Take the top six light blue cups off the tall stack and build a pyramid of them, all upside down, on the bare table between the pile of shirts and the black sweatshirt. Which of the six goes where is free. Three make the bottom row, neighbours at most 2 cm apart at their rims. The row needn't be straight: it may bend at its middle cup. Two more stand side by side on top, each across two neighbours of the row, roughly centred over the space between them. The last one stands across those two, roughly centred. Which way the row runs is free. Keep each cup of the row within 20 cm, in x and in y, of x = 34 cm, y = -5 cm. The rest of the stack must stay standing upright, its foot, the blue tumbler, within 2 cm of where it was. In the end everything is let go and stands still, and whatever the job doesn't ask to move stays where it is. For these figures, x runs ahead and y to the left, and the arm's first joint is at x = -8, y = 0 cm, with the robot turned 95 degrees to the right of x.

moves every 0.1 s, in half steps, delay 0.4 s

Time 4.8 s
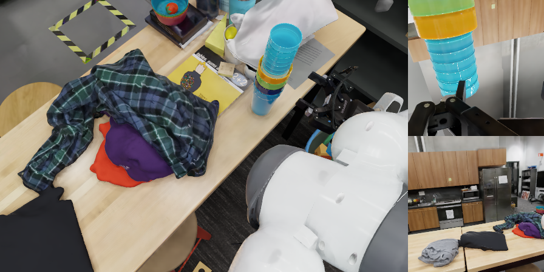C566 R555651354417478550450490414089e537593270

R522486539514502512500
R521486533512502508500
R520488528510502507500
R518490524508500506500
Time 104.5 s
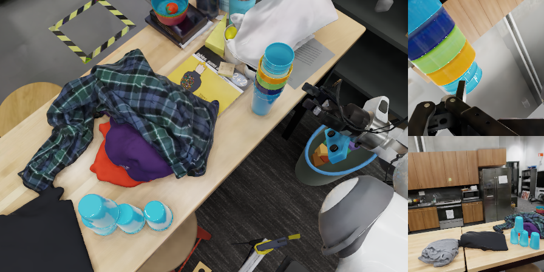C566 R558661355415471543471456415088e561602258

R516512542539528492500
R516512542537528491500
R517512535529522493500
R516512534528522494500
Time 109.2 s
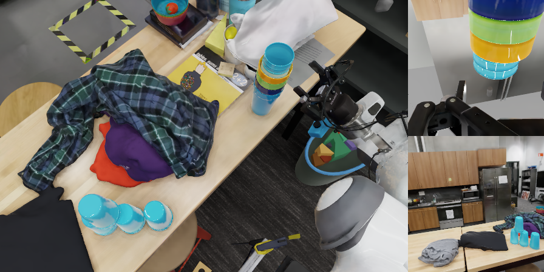C566 R559661367425458550445499417088e562611260

R479490513
R462480525
R452472533
R457472532
R463470531
R471474526503506502500
R477478523503506502500
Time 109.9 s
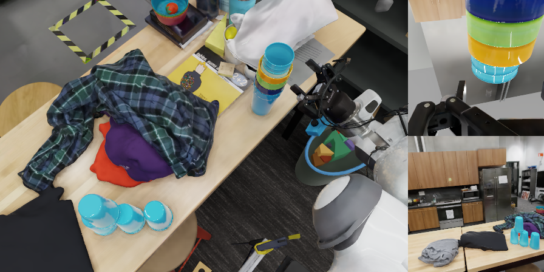C566 R555660369423459549446499416088e561609261

R481480521503506502500
R485482519502506504500
R489484517504506505500
R489486517504506505500
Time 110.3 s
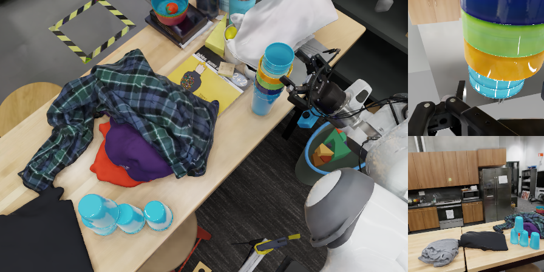C566 R549657373423460549447499415088e558606262

R491486518505506503500
R491486518503506502500
R492486516503506502500
R497488512503506502500
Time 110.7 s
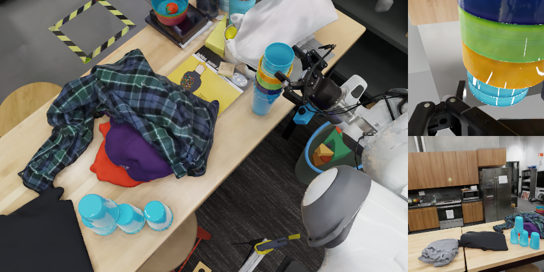C566 R546655374423460549447499415088e556605263

R501490510505506503500
R503492509504506505500
R504494508504506505500
R503496507502506504500
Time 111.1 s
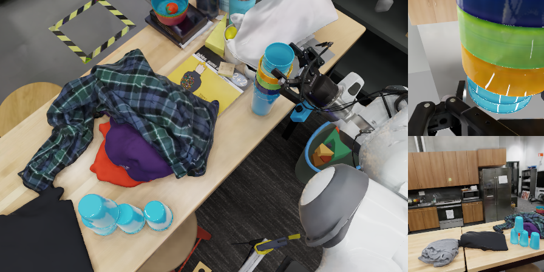C566 R544654376422460549447499415088e556604263

R505496503
R504496501
R506496499
R506498499
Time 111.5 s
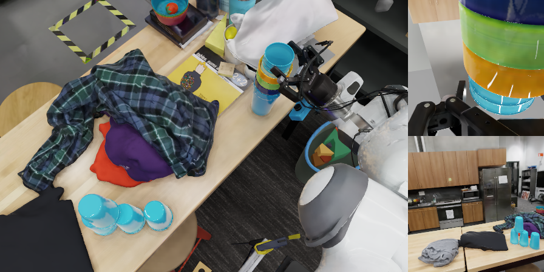C566 R544654377424458550445499416088e555604263

hold
hold
hold
hold
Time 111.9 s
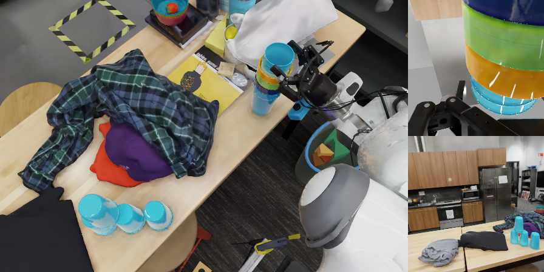C566 R544653377425458551444499417088e556604263

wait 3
R498502499500500500460
R498500499500500500460
R498500499500500500460
R500500500501500498460
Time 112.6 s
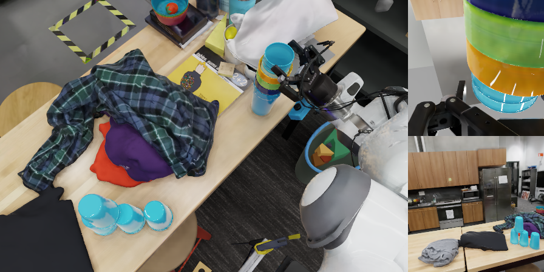C566 R545653377425458551444499417088e556603263

R500500500501500498460
R500500500501500498460
R500500500501500498460
hold
